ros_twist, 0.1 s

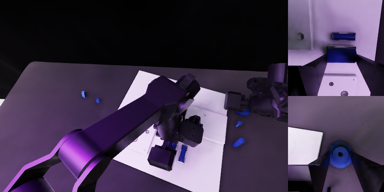R 491 -321 27, 50 -7 -87, -15 -99 0, 43. L 330 -43 46, -7 -20 -98, -96 30 0, 56. Camera 153 27 540, 58 4 -82, 6 -100 0

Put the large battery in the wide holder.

right_twist: {linear: {x: 0.000, y: 0.000, z: 0.000}, angular: {x: 0.00, y: 0.00, z: 0.00}}
right_gripper: {position: 0.043}
left_twist: {linear: {x: 0.001, y: 0.001, z: -0.011}, angular: {x: 0.00, y: 0.00, z: 0.00}}
left_gripper: {position: 0.054}
